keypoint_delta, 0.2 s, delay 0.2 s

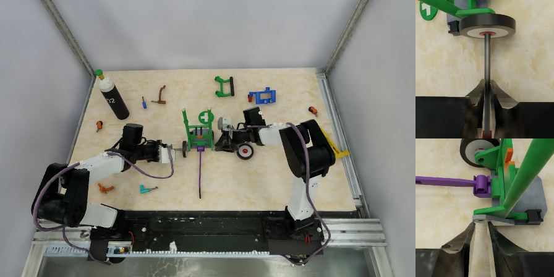R 3 901 471, -93 36 -2, -2 1 100, 15. L -197 900 459, 70 61 36, 1 50 -86, 8. Camera 946, -3 87 49, 100 4 0

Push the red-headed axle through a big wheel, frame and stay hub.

R500500500500500504500500495 L512499501499497507499505494
